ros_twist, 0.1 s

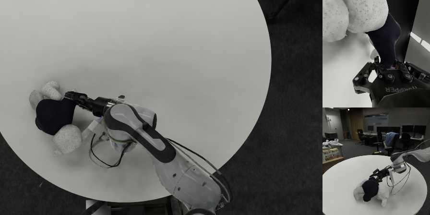R 621 170 105, 33 92 -23, 24 15 96, 48. Camera 419 -162 1243, 13 0 -99, -4 -100 0

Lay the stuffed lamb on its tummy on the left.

twist: {linear: {x: -0.002, y: -0.004, z: -0.006}, angular: {x: 0.00, y: 0.00, z: 0.00}}
gripper: {position: 0.008}
